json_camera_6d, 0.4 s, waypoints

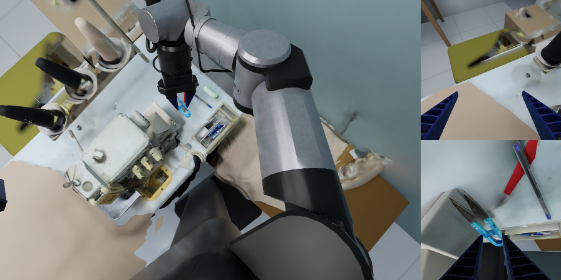R -100 -119 657, -7 51 86, 94 -26 23, 32. L -595 129 480, -33 -71 62, 92 -38 7, 103. Camera 727, 2 -4 -100
{"right": {"position": [-0.100, -0.119, 0.657], "rotation": [-0.338, -0.820, 0.461, 0.939, -0.260, 0.226], "gripper": 0.032}, "left": {"position": [-0.595, 0.129, 0.480], "rotation": [-0.186, -0.598, -0.779, 0.925, -0.375, 0.067], "gripper": 0.103}}

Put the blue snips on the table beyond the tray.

{"right": {"position": [-0.094, -0.110, 0.678], "rotation": [-0.400, -0.800, 0.447, 0.915, -0.322, 0.242], "gripper": 0.000}, "left": {"position": [-0.595, 0.129, 0.480], "rotation": [-0.186, -0.598, -0.779, 0.925, -0.375, 0.067], "gripper": 0.103}}
